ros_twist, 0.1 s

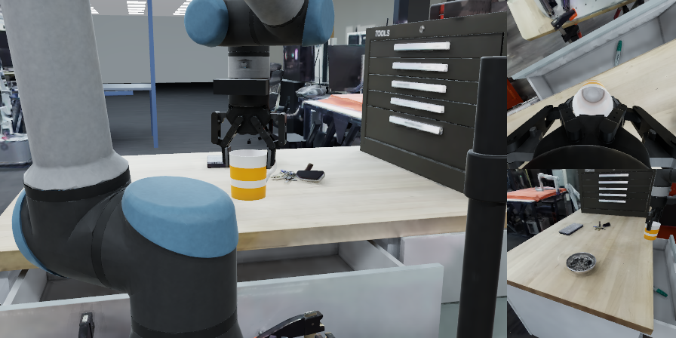R 408 -107 127, 0 0 -100, 29 96 0, 69. Camera -511 -26 321, 97 -10 -22, -10 -100 0

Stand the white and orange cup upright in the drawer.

twist: {linear: {x: -0.136, y: 0.022, z: -0.178}, angular: {x: 0.00, y: 0.00, z: 0.11}}
gripper: {position: 0.029}
